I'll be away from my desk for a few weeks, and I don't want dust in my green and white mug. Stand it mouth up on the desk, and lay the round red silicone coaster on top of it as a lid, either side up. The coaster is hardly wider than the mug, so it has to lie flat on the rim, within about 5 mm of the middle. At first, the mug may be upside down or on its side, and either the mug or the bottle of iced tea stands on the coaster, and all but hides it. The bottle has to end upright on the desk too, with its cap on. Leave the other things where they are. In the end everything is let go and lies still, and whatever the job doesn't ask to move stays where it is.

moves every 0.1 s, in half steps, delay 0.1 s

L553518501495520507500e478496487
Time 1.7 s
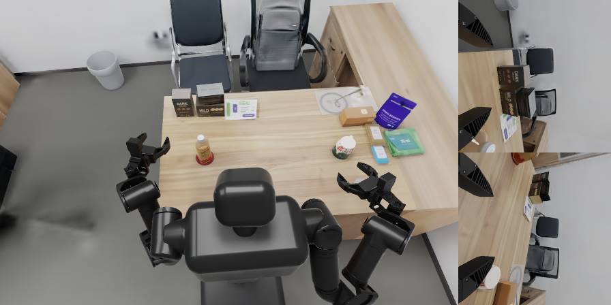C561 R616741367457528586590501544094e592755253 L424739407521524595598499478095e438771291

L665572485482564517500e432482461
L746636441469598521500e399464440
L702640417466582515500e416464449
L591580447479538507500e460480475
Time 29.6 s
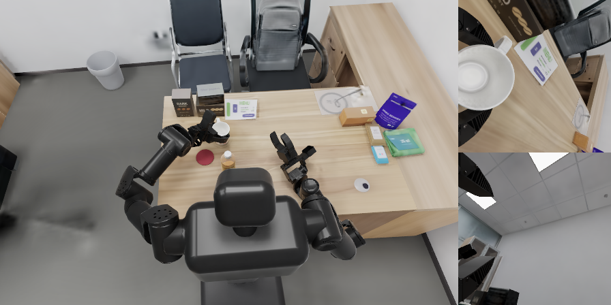C561 R550738410454434559470575559094e608761294 L494779436557562554568500427088e413738335

L502508500
L502506500
L502504500500500500514
L502502502500500500507
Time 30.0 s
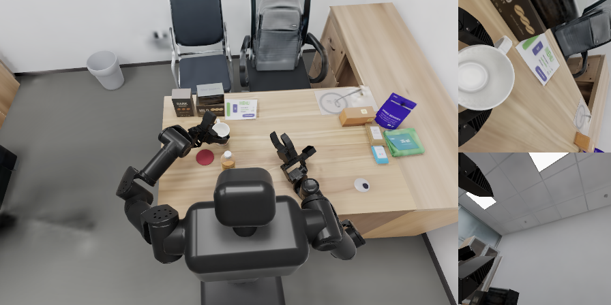C561 R550738410454434559470575559094e608761294 L494781436557562553568499427088e413739335

L502502502500500500506
hold
L500504500
L500504498
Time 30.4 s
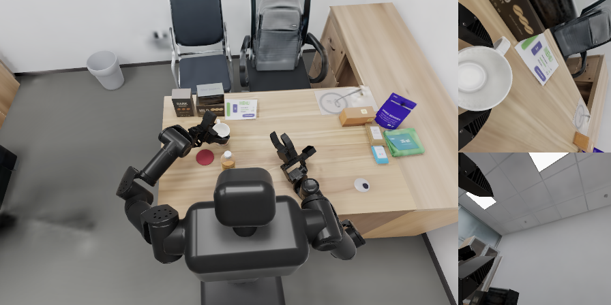C561 R550738410454434559470575559094e608761294 L495780436558562554568500427094e413739335

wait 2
L495492497
L493480495
L486452488
L480430485
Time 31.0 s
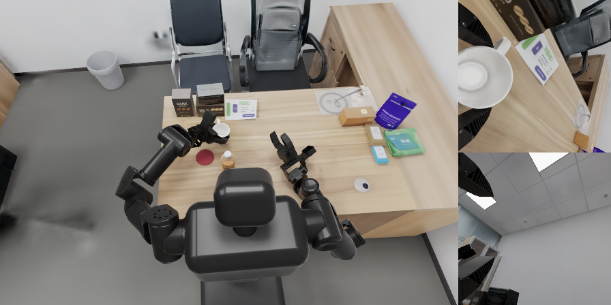C561 R550738410454434559470575559094e608761294 L494778435558562553568499427094e413738335

L480428487
L484440488
L491468493
L496486499
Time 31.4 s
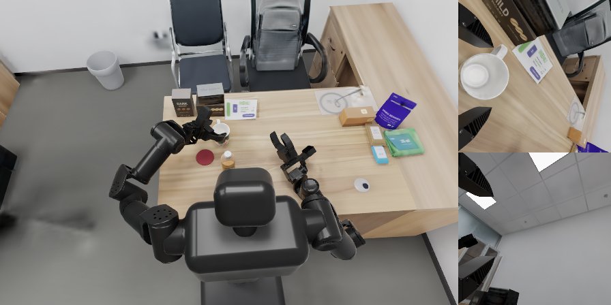C561 R550738410454434559470575559094e608761294 L491767432558562553568499427094e409735334

hold
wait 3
L486518486499502504500e488498490
L457562450494506513500e462496461
L423614400487512522500e438490430
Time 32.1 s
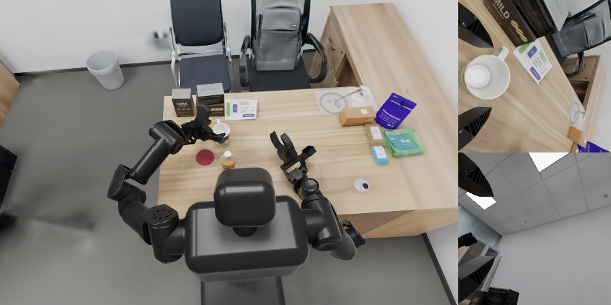C561 R550738410454434559470575559094e608761294 L488768430557563553568501426094e406733332

L410638361479516525500e427480411
L419626354477514521500e436474416
L448582392484510514500e459480441
L481536448493506507500e484492474
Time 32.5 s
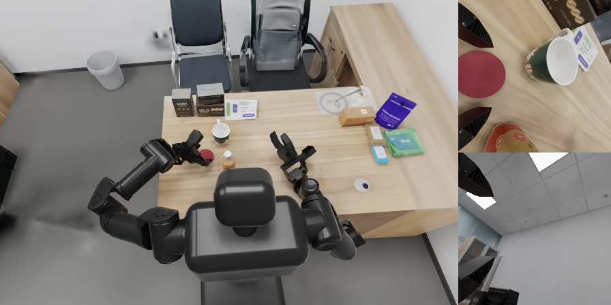C561 R550738410454434559470575559094e608761294 L472791406550577539561501421094e395730318

L500508488
hold
hold
hold
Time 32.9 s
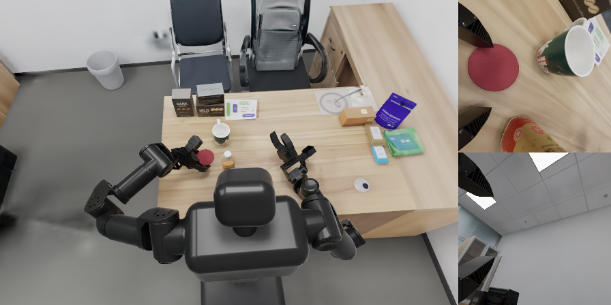C561 R550738410454434559470575559094e608761294 L471794402549579537559500420094e393729315

L493506511
L483512523
L487518526
L497522521
L510518513
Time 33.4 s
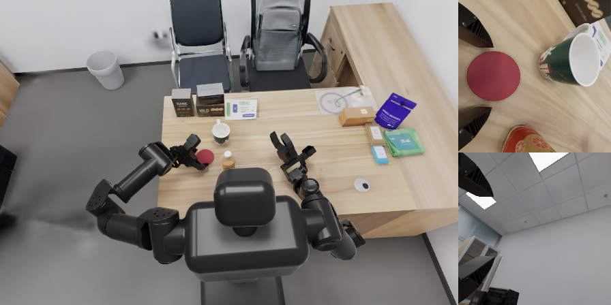C561 R550738410454434559470575559094e608761294 L469796405549579537559501419094e394730316

L512514510
L514508510
L514506510
L512504510
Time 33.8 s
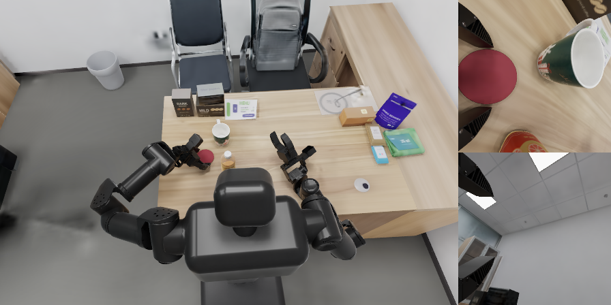C561 R550738410454434559470575559094e608761294 L471799407550579536559500419094e396732318

L509504509
L503502506
L500502500
L498502500500500500483
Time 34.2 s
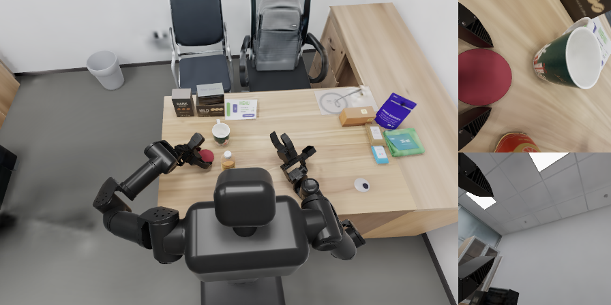C561 R550738410454434559470575559094e608761294 L473799409550579537559500419094e397733320

L500502500500500500483
L498504498500500500485
L495508497498498502488
L495508497498500502488
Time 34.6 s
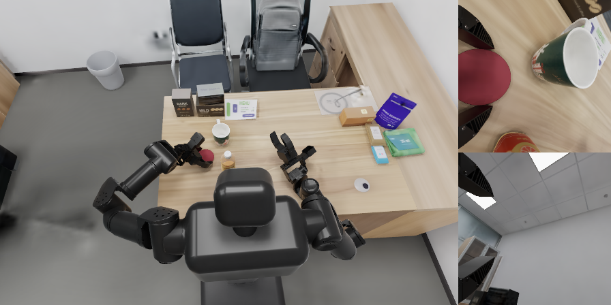C561 R550738410454434559470575559094e608761294 L473798409550578537559500419091e397733320

L495506497498500500488
L496496499
L496486499
L498474498
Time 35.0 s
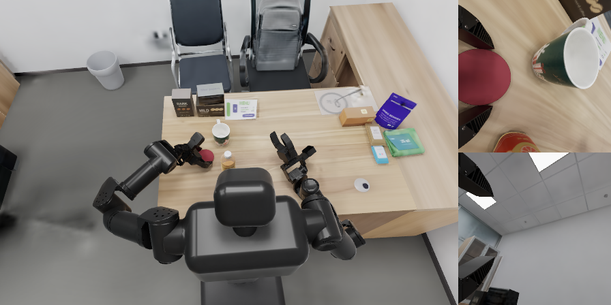C561 R550738410454434559470575559094e608761294 L473798409550579536559500419091e397732320

L500464502
L501436504
L501412504
L501396508
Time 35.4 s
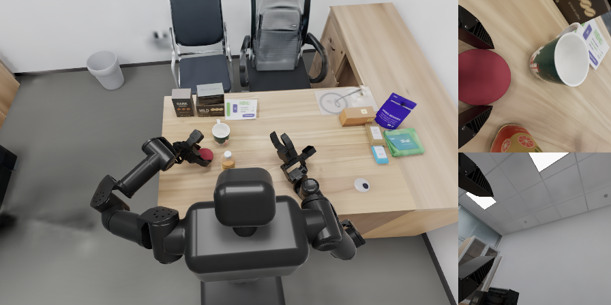C561 R550738410454434559470575559094e608761294 L472790408550579535559499419091e396730321

L501396508
L501410508
L501422508
L503456504
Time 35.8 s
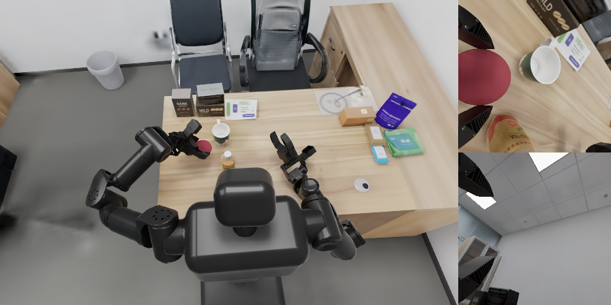C561 R550738410454434559470575559094e608761294 L472773408549579536559499420091e395724324

L505480503
L504496499
L504496499
L504496499
L504496499
L504496499
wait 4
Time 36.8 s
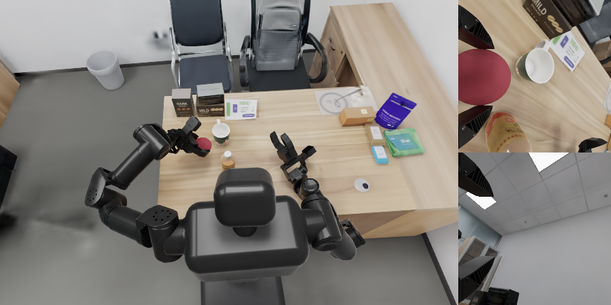C561 R550738410454434559470575559094e608761294 L472769408550579536559500419091e396723326

L514500526e515504522
L545500578500498498490e552506567
L572500613e581498602
L564498594500498502490e573488587
L526498545e536490539
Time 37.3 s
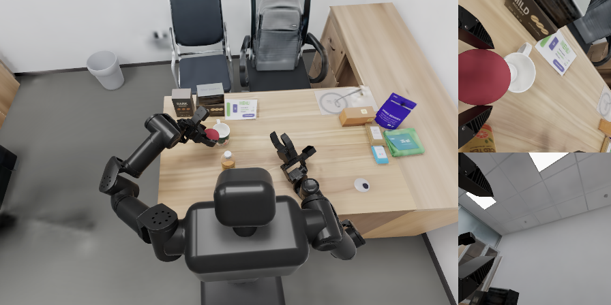C561 R550738410454434559470575559094e608761294 L483769423551578536559499420091e405724337

L498502514
L492504503
L496504501
L496504501
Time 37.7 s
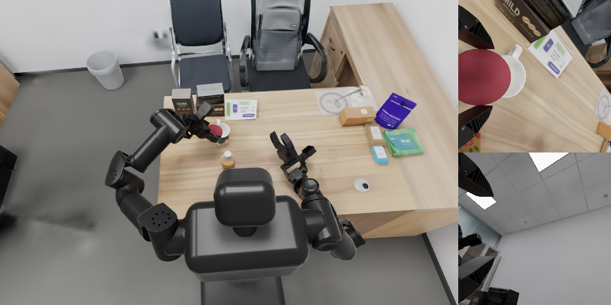C561 R550738410454434559470575559094e608761294 L485768427550578537560500420091e409723342

L496504501
L496502501
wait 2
L514504512
L527508522
L540506525
L536506527
L532508524
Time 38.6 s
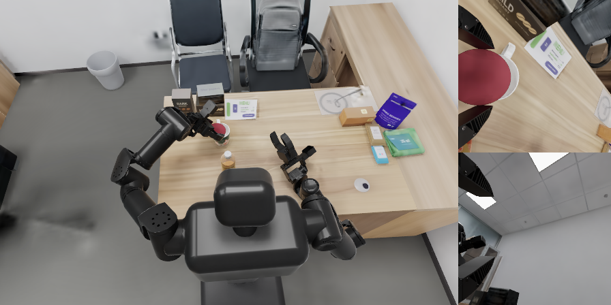C561 R550738410454434559470575559094e608761294 L489770431549579537560500420091e413723345

L529512520
L516512512
L506510503
L500510500
